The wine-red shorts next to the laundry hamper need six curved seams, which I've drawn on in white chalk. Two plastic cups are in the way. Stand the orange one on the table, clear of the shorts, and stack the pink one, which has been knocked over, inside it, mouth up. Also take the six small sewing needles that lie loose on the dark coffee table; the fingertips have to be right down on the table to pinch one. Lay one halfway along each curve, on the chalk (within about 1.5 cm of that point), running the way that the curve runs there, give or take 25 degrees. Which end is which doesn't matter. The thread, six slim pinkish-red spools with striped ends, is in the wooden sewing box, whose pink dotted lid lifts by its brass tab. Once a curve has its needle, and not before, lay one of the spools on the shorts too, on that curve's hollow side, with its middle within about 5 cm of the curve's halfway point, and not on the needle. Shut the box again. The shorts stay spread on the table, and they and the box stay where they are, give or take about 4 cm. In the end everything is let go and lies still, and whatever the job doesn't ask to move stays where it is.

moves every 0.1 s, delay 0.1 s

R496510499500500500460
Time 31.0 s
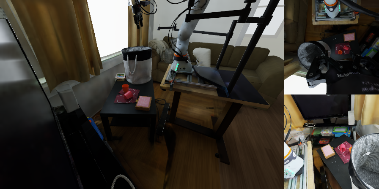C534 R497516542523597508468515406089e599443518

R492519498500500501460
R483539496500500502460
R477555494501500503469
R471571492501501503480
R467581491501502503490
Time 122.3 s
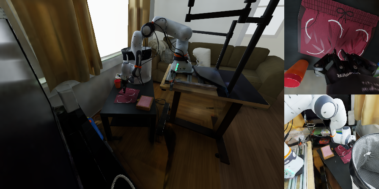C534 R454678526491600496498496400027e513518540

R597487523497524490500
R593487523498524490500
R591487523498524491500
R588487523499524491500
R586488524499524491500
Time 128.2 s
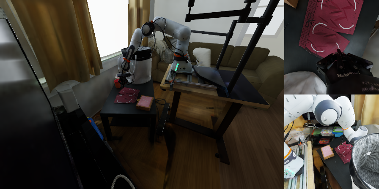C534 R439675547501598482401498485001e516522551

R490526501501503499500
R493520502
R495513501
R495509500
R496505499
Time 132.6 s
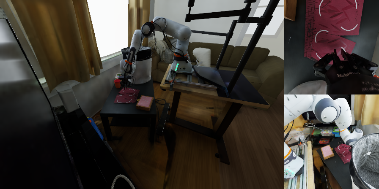C534 R456679541501599484400502508027e515518546

R601487488511525498500
R597486489511525499500
R593486491511524499500
R584488493510522500500
R575490495509520501500
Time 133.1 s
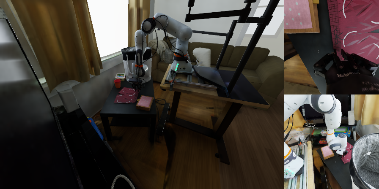C534 R490681533502600493407505537027e513512538

R559494497508517502500
R547499497506515502500
R531506500505511503500
R519510502504507503500
R509511504504505503500
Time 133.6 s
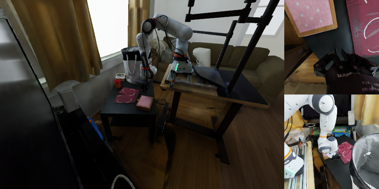C534 R508682530502600497414503552027e513514535

R503510505503503503500
R497508505503502503500
R495506505503502503500
R495504505503502503500
R496502505503502503500
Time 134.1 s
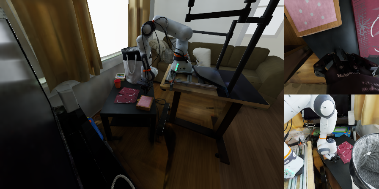C534 R510686530502600498415503553027e512518535

R496500505503501503500
R496499504503501503500
R496500505503501503500
R497502505503501503500
R498503504503501503500
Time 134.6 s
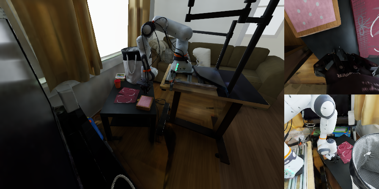C534 R509686530502600498415503553027e512519535

R498504504502501502500
R498505503502501502500
R497505503
R497504504
R498504504
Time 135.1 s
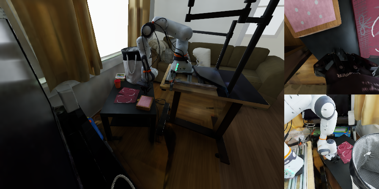C534 R509687530501600498416502554027e512520535

R498504504
R498504504
R498504504
R498504504
R498504504
R498504504
R498504504
R498504504
R498500504502500502473
R498497504502500502473
R498497503502500502476
R499497503502500502487
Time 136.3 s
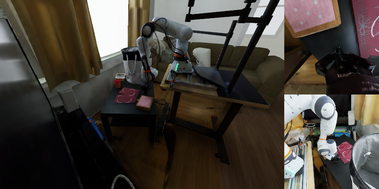C534 R509687530501600498416502554003e512520535

R498487503
R498477503
R487466496502494501500
R477456489502488501500
R459455477502476500500
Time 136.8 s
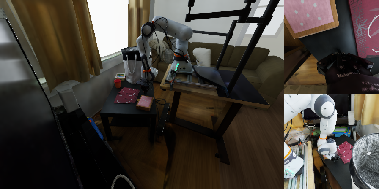C534 R505684529499600499414500551001e513517532

R446459468502467499500
R436469464502461499500
R428478462502458499500
R426487463502457499500
R424492466503456500500
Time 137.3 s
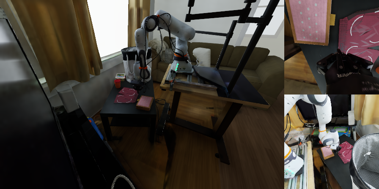C534 R482674513499600498400499510001e514507517

R423495468503456500500
R422498468503456500500
R422502468503456500500
R422506468503456500500
R427512470503460501500
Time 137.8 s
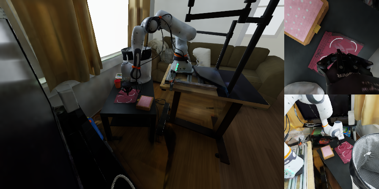C534 R454670498500600498410499457001e514511510

R432517471502463501500
R445525476502470501500
R455531482502476501500
R469534491501484501500
R479533497501489501500
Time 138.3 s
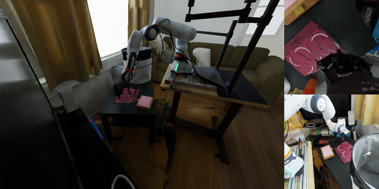C534 R437674488500600499428499430001e513523509

R487528501501493500500
R490522502501495500500
R492515502501496500500
R493510503501497501500
R494506503501497500500
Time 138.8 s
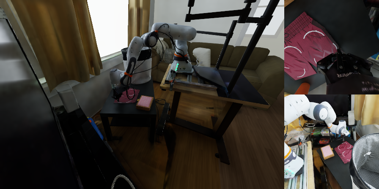C534 R434683487500600499432499427001e514535509

R495503503501497500500
R496502503501497500500
R497503503501497500500
R498504504501497500500
R499505503
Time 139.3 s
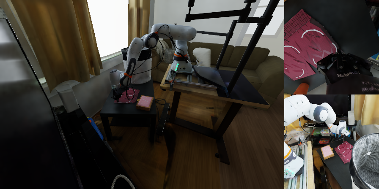C534 R433684487500600499433499426001e514537509

R499504503
R499502503
R498501503
R498500503
R499500502
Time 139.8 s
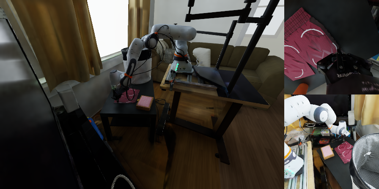C534 R433685488499600500434499425001e514538509

hold
hold
hold
hold
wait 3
R500500500501500500540
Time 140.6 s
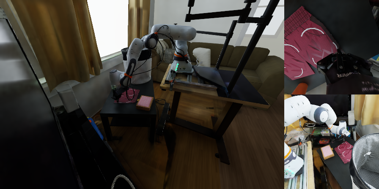C534 R433685488500600500434500425001e514538510

R500500500501500500540
R500500500500500500537
R500500500500500500528
R500500500500500500518
R500500500500500500508
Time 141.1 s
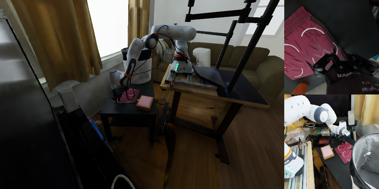C534 R433685488500600500434500425040e514538510

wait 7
R500490500
R501480500500501500500
R512467501500508494500
R524455501499516488500
R545455503500528479500
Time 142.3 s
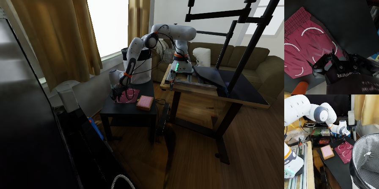C534 R433681488503600500431502427040e514535510

R559457503500536473500
R570465504503541468500
R574473504506544466500
R574479504511544466500
R571483503514543466500
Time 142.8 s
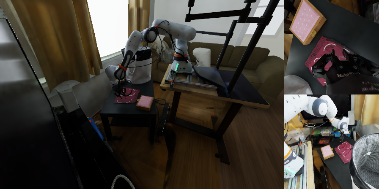C534 R455671489540592495413536466040e513527511

R564489501517539468500
R557495500518535470500
R548507499517528476500
R542517498515523480500
R531523496511516487500
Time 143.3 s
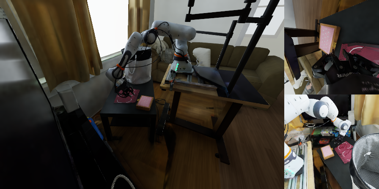C534 R478668490569572490428569509040e513531512

R522525495507511492500
R513522495505507497500
R508517495503505499500
R504512494502504500500
R501510493502503501500
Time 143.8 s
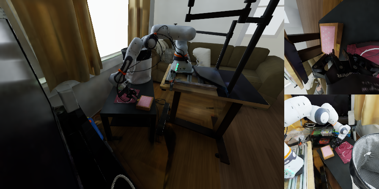C534 R486676490573567488435574517040e514539512

R500509494502503501500
R500508494502503501500
R499507494502503501500
R498506495502504501500
R498505495502504501500
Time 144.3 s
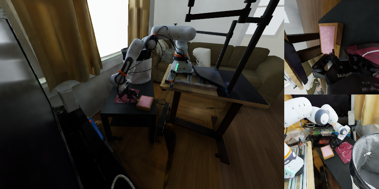C534 R486677489573567489435574517040e515541512

R498504495502504501500
R498503496502503501500
R498503497
R498503498
R498503500
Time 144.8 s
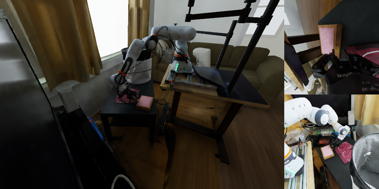C534 R486678488573567487435574519040e515542512

R499502501
R499502502
hold
hold
hold
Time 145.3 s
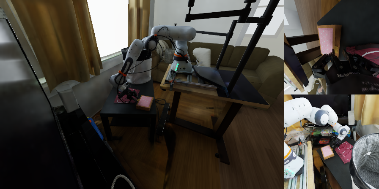C534 R486678488572568488435573520040e515542511

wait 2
R503502499
R506504498
R511504497
R515503496
R517501497
R518498497
R515494497
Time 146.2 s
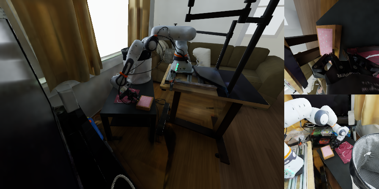C534 R488681487572569488434572520040e515542510

R515493498
R513485498
R512478498499500500500
R515462497500500502500
R519446496500500504500
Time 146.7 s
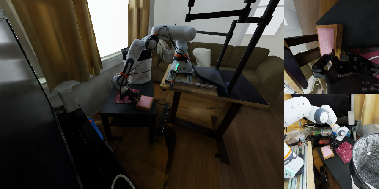C534 R490680486571570488433571521040e515536509

R528433494500500504500
R538425492500499503500
R549423491500499502500
R559425489500499501500
R568432487501499501500
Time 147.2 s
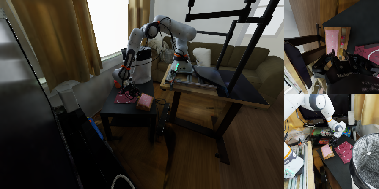C534 R494662483566574488429567522040e515513507

R573439488501499501500
R577450488502499502500
R578458488502499503500
R574468489502500503500
R569475491501499503500
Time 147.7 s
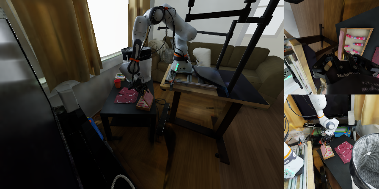C534 R516649476564576489427565523040e521493504

R557481494501499503500e521465491
R546486496e518473492
R534488498
R526489498
R519489499
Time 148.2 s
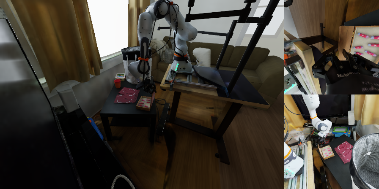C534 R531648474563577491426563525040e525486500

R515489499499499502500
R512488499
R510488499
R509487499
R508487499
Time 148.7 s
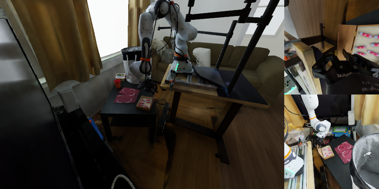C534 R532649474562578490426562525040e526485500

R508487499
R508488499
R507489499
R505492500
R502495500
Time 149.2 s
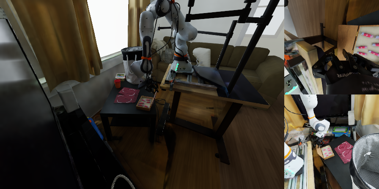C534 R534646473561578491425562524040e527483500

hold
hold
R499503500
R499503500
R499503500
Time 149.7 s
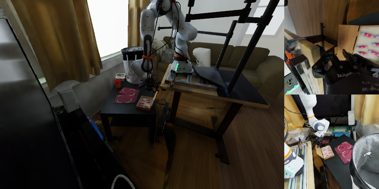C534 R535645473561579491425561523040e528482500

R499503500
R499503500
R500503500
R500503499
R500503499
R500503499
R499502498
R498502498
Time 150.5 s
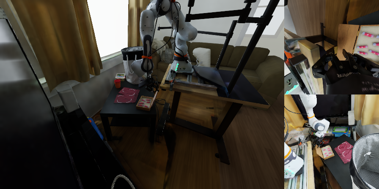C534 R535645474561578491425562523040e528482501

R498501498
R498501499
hold
hold
hold
R496491501500500500488
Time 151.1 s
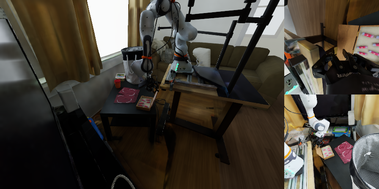C534 R535646473561578490425562523040e528482501

R492482502500500500488
R483477503497495503491
R474475505494491507500
R471481505489482511500
R470489505486475514500
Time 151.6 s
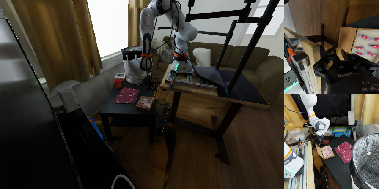C534 R529642473559580489421560514029e528480502

R469498503483467517500
R470505502481461520500
R469509501481456521500
R470512502482454521500
R470514502485452521500
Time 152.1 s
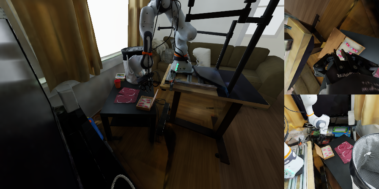C534 R514644472540591492414535462029e528479504

R470516501486451521500
R471518500489451520500
R472521501491452519500
R474533503495456517500
R475545503497460516500
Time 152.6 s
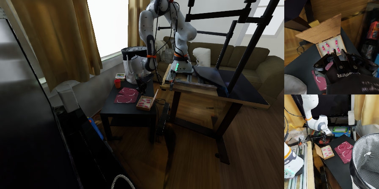C534 R501651472519598494447505416029e525486503

R481558501499469512500
R486566499501477509500
R490564499501486505500
R492558499502491504500
R493545499501494503500
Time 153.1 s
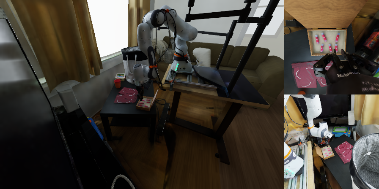C534 R497671472510599496470499405029e520501498

R493534500502496502500
R493524500502497502500
R494516501502497502500
R495511501502497502500
R496508502502497502500
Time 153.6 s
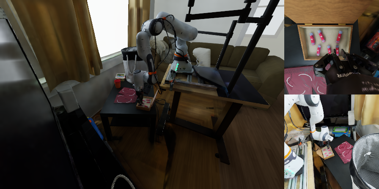C534 R496681471510599496471499404029e518512496

R497504502502497502500
R498502502502497502500
R498502502502497502500
R499502502502497502500
R499503502502497502500
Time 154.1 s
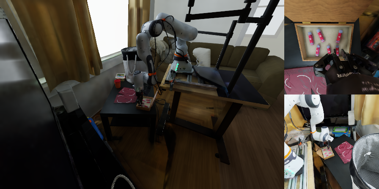C534 R496683471510599496471499404029e518514496

R499503503502497502500
R499504503502497502500
R498504503502497501500
R498503502502497501500
R498501502502497501500
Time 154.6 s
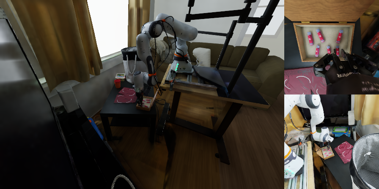C534 R496684471509599496471499404029e518515496

R499500503502497501500
R500499503502497501500
R500499503502497501500
R500499503502497501500
hold
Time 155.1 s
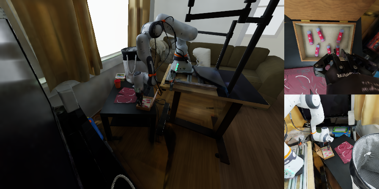C534 R496685472509600497473499404029e518516495

hold
hold
hold
R499498500
R499498500
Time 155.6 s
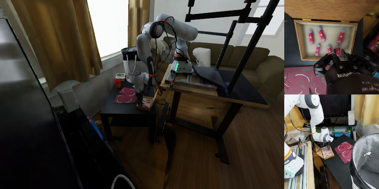C534 R496685472508600498475500403029e518516494

R500498500
hold
hold
hold
hold
